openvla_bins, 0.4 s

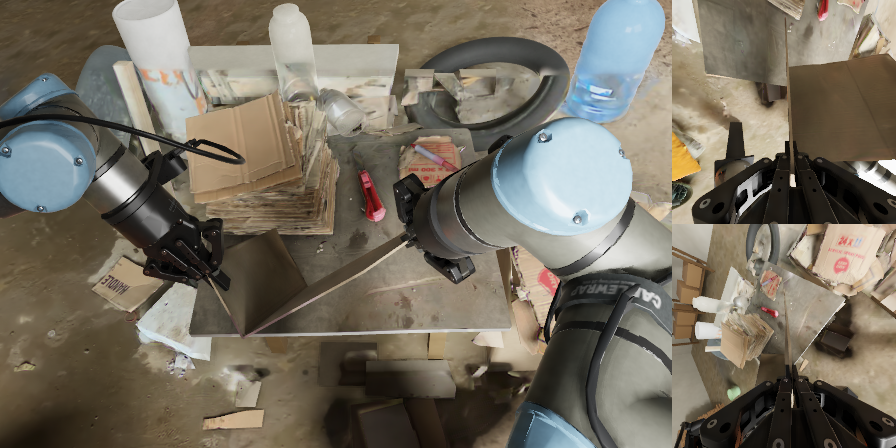R 94 16 633, -16 16 97, 53 85 -5, 4. L -158 79 710, 54 66 53, 84 -45 -29, 4. Camera 864, -10 -63 -77

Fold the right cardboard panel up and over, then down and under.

139 134 128 120 125 155 0 118 118 128 104 129 98 0
